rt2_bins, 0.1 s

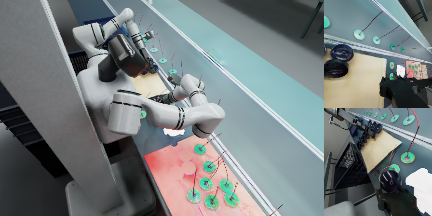R 193 56 94, -33 51 -79, 67 -46 -58, 62. L 286 308 145, 19 -55 -81, 7 -82 57, 25. Camera -69 -610 869, 29 62 -73, 91 -42 0

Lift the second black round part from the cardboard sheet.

0 122 130 123 112 121 126 57 126 143 122 146 119 126 153
